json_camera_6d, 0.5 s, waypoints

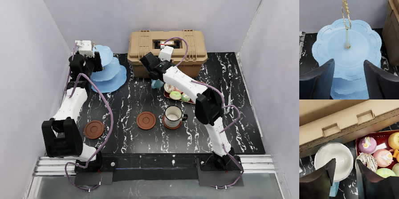R 75 -162 1002, 32 -40 86, 93 32 -20, 34. L -278 -205 926, 5 -75 66, 100 5 -2, 48. Camera 947, -3 -51 -86
{"right": {"position": [0.075, -0.162, 1.002], "rotation": [0.198, -0.856, -0.478, 0.926, 0.324, -0.196], "gripper": 0.034}, "left": {"position": [-0.278, -0.205, 0.926], "rotation": [0.021, -0.658, -0.753, 0.998, 0.053, -0.019], "gripper": 0.048}}

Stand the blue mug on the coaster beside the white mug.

{"right": {"position": [0.086, -0.167, 1.010], "rotation": [0.202, -0.836, -0.509, 0.880, 0.384, -0.281], "gripper": 0.034}, "left": {"position": [-0.278, -0.205, 0.926], "rotation": [0.021, -0.658, -0.753, 0.998, 0.054, -0.020], "gripper": 0.049}}
